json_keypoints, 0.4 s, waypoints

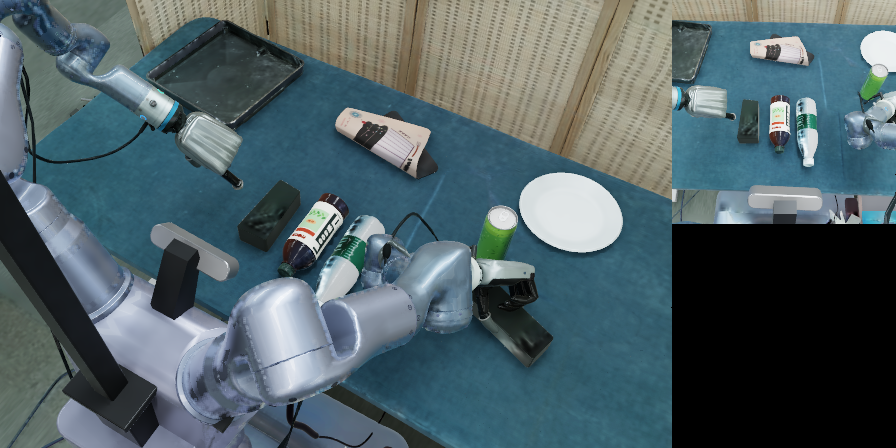R 437 -357 25, -20 -15 -97, 93 -34 -14, 59, tips -35 90 120, -48 139 134, -49 80 93, -60 80 76, -71 82 58. L 365 228 127, -1 13 -99, 6 -99 -13, 80, tips 20 73 137, 35 142 151, 41 67 105, 50 71 82, 65 73 70. Camera -212 -408 1060, 51 33 -80, 54 -84 0
{"right": {"points": [460.5, -339.2, 141.2, 400.1, -343.9, 30.3, 473.3, -370.5, 19.5], "thumb": [-35.2, 89.7, 119.6], "index": [-47.8, 138.7, 134.3], "middle": [-49.2, 79.8, 92.9], "ring": [-60.1, 80.3, 75.9], "little": [-70.6, 82.1, 57.9]}, "left": {"points": [366.2, 212.1, 245.6, 368.0, 178.6, 120.0, 362.2, 277.8, 133.4], "thumb": [20.1, 72.7, 137.2], "index": [34.6, 142.3, 151.5], "middle": [41.2, 67.1, 105.3], "ring": [50.0, 71.3, 81.7], "little": [65.5, 72.7, 70.2]}}

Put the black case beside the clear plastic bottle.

{"right": {"points": [460.6, -339.0, 141.2, 410.3, -347.6, 28.9, 462.8, -366.6, 21.1]}, "left": {"points": [337.7, 280.7, 282.0, 339.8, 255.1, 151.7, 333.2, 365.0, 179.5], "thumb": [20.5, 70.2, 138.8], "index": [34.0, 146.0, 151.0]}}
